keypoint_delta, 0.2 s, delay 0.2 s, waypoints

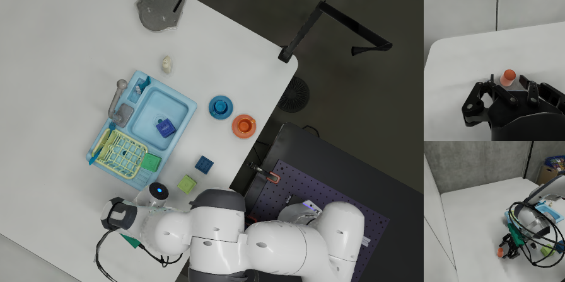R -325 1276 -289, -49 70 -52, -72 1 70, 75. Camera 1319, 1 100 4, 100 -1 0

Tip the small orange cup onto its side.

R495509502494503505502502500
